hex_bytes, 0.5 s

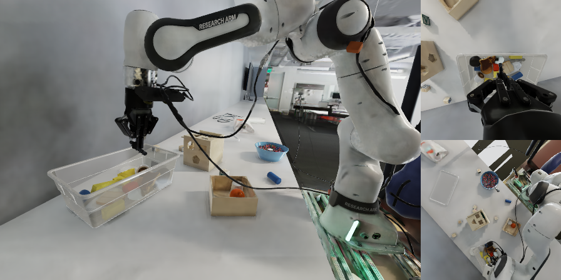R -211 180 510, -9 100 0, -51 -5 -86, 13. Camera 358, 2 29 96, 100 -6 0

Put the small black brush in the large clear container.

7468BEAB57F57D1800FFF
